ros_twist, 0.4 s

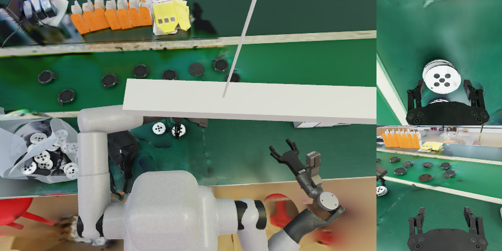R 256 -443 214, 91 34 -25, 35 -94 -1, 72. L 403 -20 38, 1 0 -100, -99 16 -1, 72. Camera 25 -50 1111, 35 -2 -94, -4 -100 0

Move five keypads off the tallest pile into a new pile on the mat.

right_twist: {linear: {x: 0.000, y: 0.000, z: 0.000}, angular: {x: 0.00, y: 0.00, z: 0.00}}
right_gripper: {position: 0.072}
left_twist: {linear: {x: -0.002, y: 0.001, z: -0.026}, angular: {x: -0.01, y: 0.01, z: 0.00}}
left_gripper: {position: 0.072}
